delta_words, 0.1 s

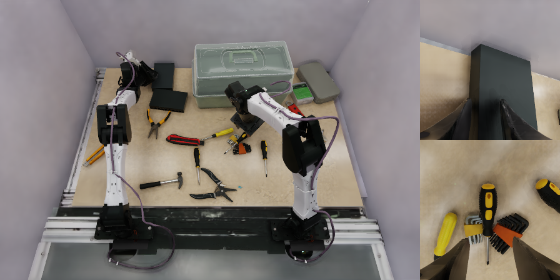R 148 890 533, 27 93 26, 69 0 -72, 49. L -267 940 870, 23 34 91, 81 -58 1, 34. Camera 975, 1 88 48, 100 -1 0

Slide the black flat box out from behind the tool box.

R right 0 open 1 L left 3 down 33 near 9 tipnear 4 close 1
